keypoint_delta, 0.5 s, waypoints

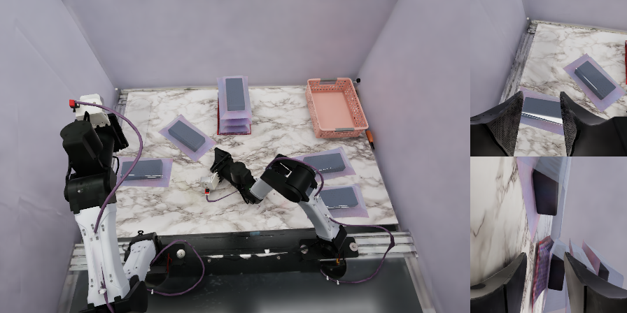R -65 924 525, -73 18 66, -13 -98 12, 43. L -337 586 412, -24 26 93, 97 2 24, 41. Camera 959, 1 87 49, 100 -1 0

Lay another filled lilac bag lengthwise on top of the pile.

R492495502494502496494492495 L498499506510506500501508500
